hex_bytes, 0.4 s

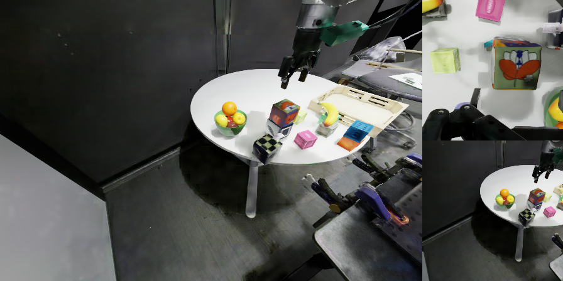R 275 252 505, 0 100 0, -87 0 -49, 88. Camera 487, -6 71 70, 100 8 0

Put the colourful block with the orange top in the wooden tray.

81B821A02807801807000
